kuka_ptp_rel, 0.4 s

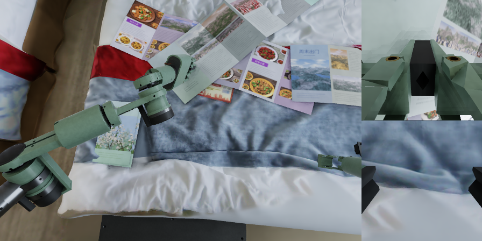R joints 115 -71 -65 -118 26 134 7, 399 -460 82, 25 -1 -97, -2 -100 1, 75. L joints 23 105 -34 -40 -25 55 -133, 700 -42 33, 56 -26 -79, 71 -34 62, 0. Camera 302 -70 734, 27 7 -96, 7 -100 -6

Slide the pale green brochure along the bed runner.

L: PTP_REL {A1 -0.53, A2 -1.14, A3 4.69, A4 -0.12, A5 -3.23, A6 -1.55, A7 -2.12}
